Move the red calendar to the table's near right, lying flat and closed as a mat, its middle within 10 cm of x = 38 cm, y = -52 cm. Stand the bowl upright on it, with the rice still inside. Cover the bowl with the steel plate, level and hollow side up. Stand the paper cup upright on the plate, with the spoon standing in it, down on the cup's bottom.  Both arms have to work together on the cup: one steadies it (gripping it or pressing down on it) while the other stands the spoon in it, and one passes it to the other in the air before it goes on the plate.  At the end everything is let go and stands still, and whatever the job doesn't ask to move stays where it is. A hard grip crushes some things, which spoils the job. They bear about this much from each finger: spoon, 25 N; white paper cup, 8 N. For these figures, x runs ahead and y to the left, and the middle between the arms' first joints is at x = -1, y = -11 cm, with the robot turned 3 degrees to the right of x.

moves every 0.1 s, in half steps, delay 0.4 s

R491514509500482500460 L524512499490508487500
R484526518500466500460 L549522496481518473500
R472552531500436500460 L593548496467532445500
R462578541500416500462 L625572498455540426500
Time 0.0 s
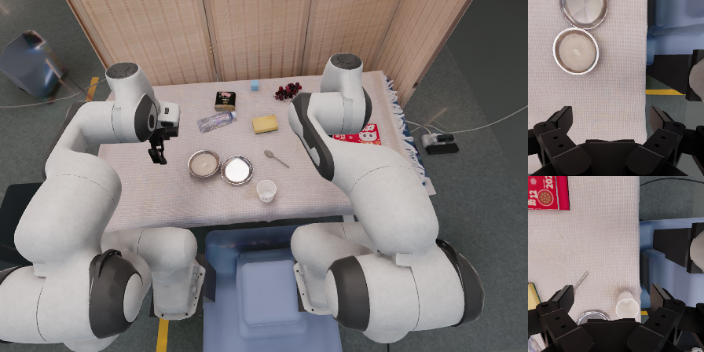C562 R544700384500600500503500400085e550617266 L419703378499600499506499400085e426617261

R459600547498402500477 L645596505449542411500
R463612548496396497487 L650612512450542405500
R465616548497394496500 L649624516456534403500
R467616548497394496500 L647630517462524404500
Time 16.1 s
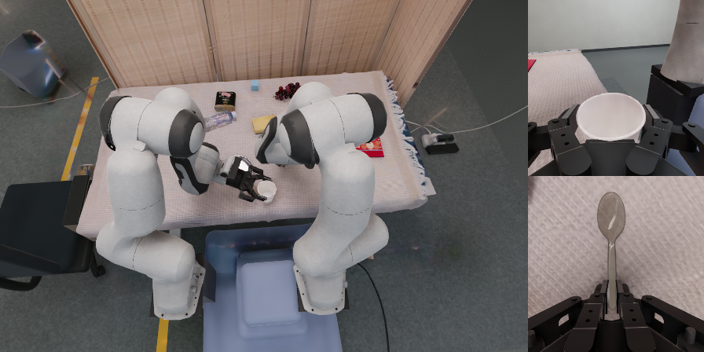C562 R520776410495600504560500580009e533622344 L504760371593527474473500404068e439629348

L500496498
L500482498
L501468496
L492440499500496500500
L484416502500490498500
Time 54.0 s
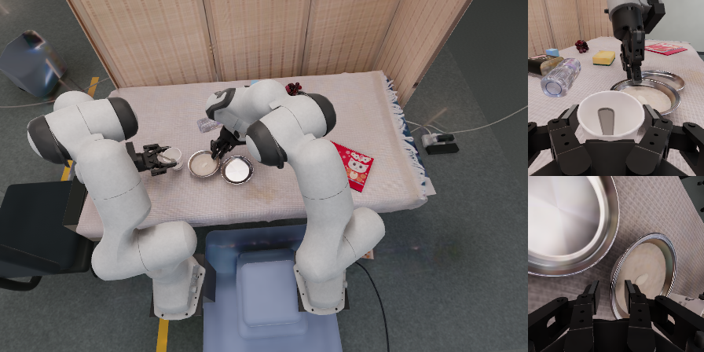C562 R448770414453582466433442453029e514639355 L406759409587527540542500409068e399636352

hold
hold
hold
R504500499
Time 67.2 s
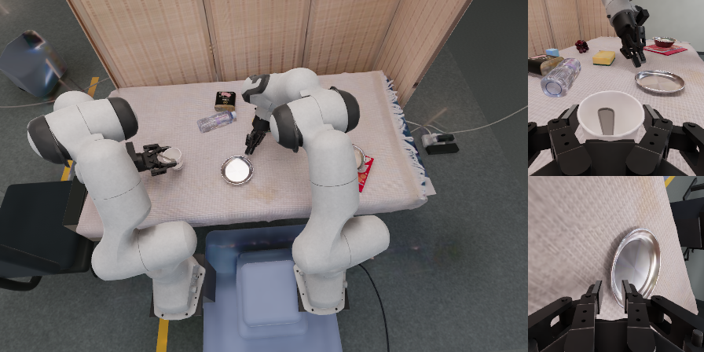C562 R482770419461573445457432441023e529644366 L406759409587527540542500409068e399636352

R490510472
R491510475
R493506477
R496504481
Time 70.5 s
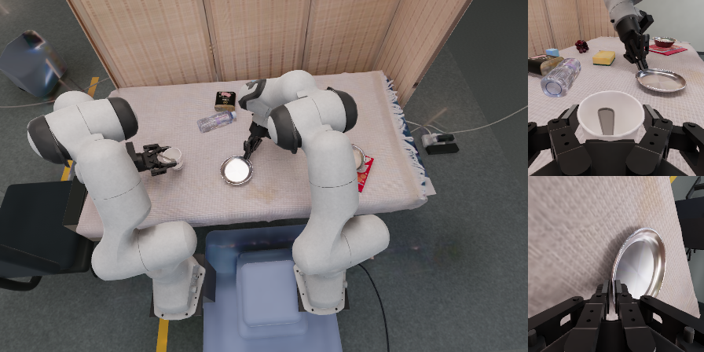C562 R479772415460574446458433439006e528643365 L406759409587527540542500409068e399636352

R662456538499444496494
R663466536499442496494
R661470533499440496494
R659476531497438494494
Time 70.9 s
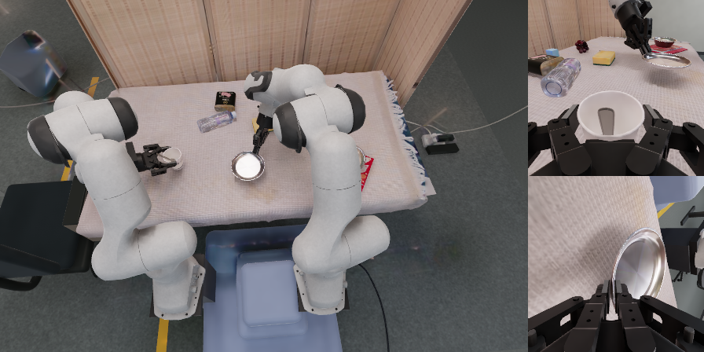C562 R492761417470574439470432433006e531640364 L406759409587527540542500409068e399636352

R662478529497438494494
R664482530497438494494
R666486528497438494494
R668488524497440494494
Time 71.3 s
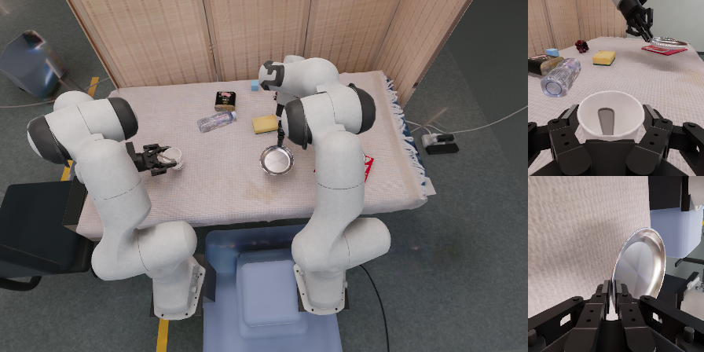C562 R517755420488574434490433426006e537639365 L406759409587527540542500409068e399636352

R669488520497440494494
R669494518499440494494
R670500514501440494494
R638514506501448494494
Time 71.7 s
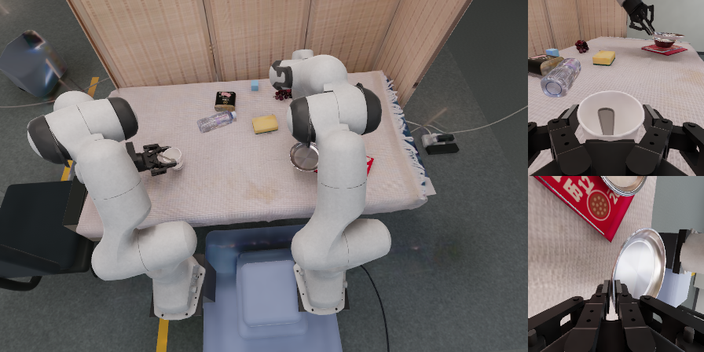C562 R541752423509575434514433427006e540639365 L406759409587527540542500409068e399636352

R607524500501458494494
R561518498501472494494
R530510500501482494494
R513498506501488494494
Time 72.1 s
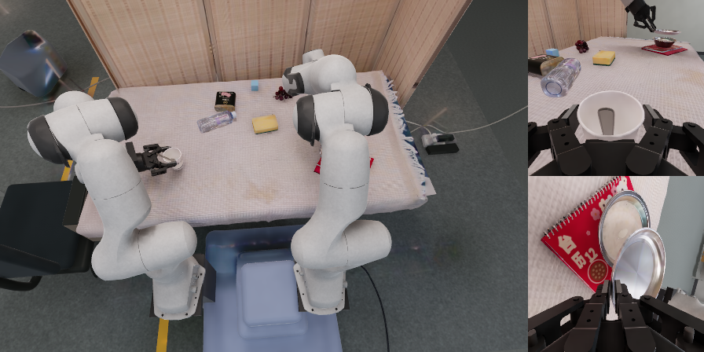C562 R566752425528574439534433434006e543639365 L406759409587527540542500409068e399636352

R509492509503492494494
R509490511503492492494
R509490509503492492494
R505494507501494494494
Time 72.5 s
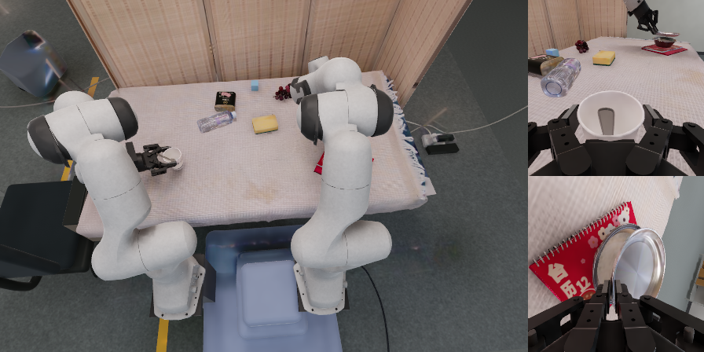C562 R576755424534574442542433439006e545638364 L406759409587527540542500409068e399636352

R501498504
hold
hold
hold
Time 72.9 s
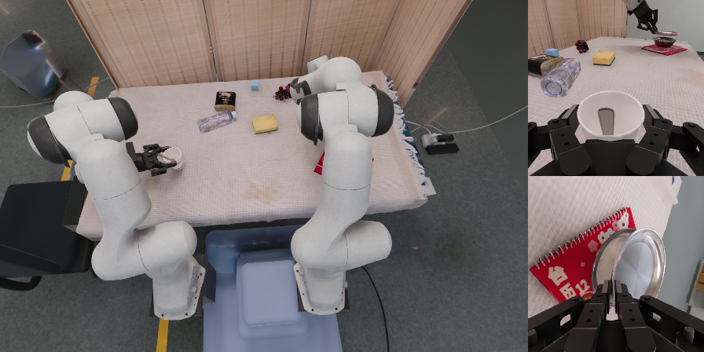C562 R577754425537574444543433440006e545637364 L406759409587527540542500409068e399636352

R502514498
R502522498
R502530498
R502532498
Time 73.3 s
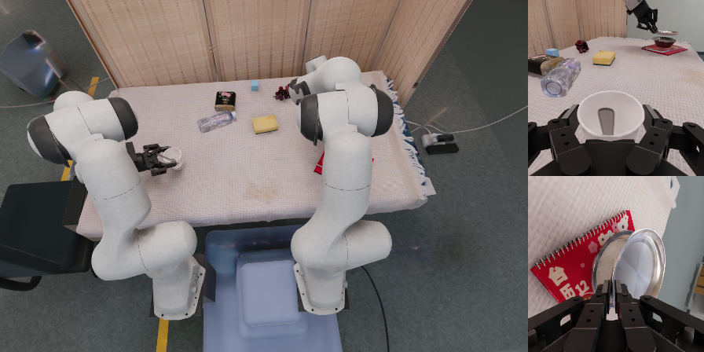C562 R577754425539574444543432440006e545637364 L406759409587527540542500409068e399636352

R504532503
R503534504
R503534506
R503536508
R503530508
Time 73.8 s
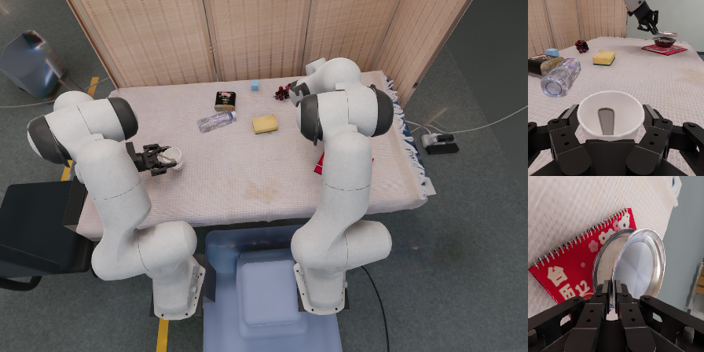C562 R577756424539574445543433440006e545637364 L406759409587527540542500409068e399636352

R503526508
R503520508
R503516508
R503514510
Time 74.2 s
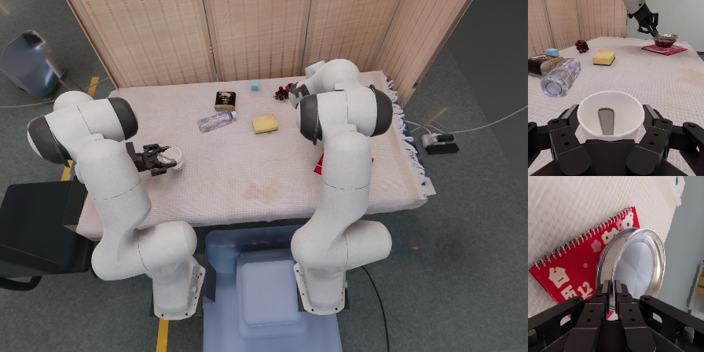C562 R577759424539574445543433440006e545638364 L406759409587527540542500409068e399636352

R503514510
R503514510
R503512510
R503510510
R503508508
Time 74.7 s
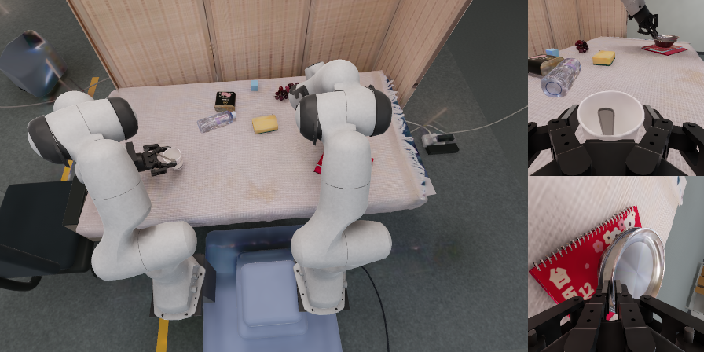C562 R577760424539574445543432440006e545639365 L406759409587527540542500409068e399636352

R501506506
R501504504
R502504502
R502504502
